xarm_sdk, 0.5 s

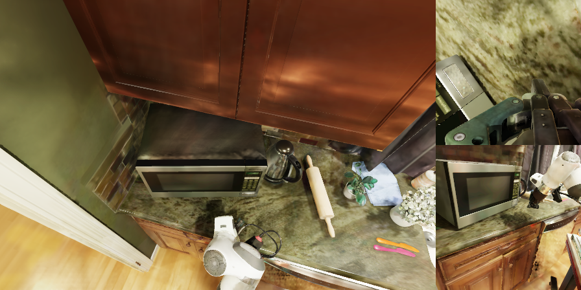R 451 -75 81, 38 -44 -81, -33 76 -57, 0. Camera 221 110 1054, 55 -22 -81, -37 -93 1
arm.set_servo_cartesian([450.9, -74.5, 81.2, -145.0, 8.4, -150.8])
arm.set_gripper_position(0)

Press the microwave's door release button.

arm.set_servo_cartesian([487.4, -122.0, 75.3, -133.7, 6.4, -138.7])
